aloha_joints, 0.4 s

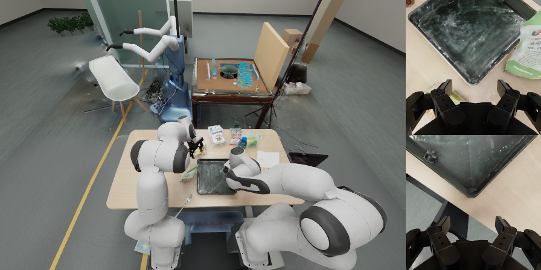R joints 33 -24 -17 -168 -18 128 -56, 251 -194 138, -21 -19 -96, 66 -75 0, 76. L joints -12 23 0 -116 -24 123 94, 514 73 109, -29 -29 -91, -71 71 0, 76. Camera -108 70 1106, 63 -3 -78, -2 -100 3
[-0.212, 0.408, 0.006, -2.021, -0.423, 2.144, 1.647, 0.89, 0.571, -0.425, -0.305, -2.929, -0.306, 2.227, -0.977, 0.89]

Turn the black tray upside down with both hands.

[-0.210, 0.414, 0.004, -2.016, -0.427, 2.144, 1.649, 0.89, 0.577, -0.378, -0.306, -2.944, -0.326, 2.280, -1.000, 0.89]
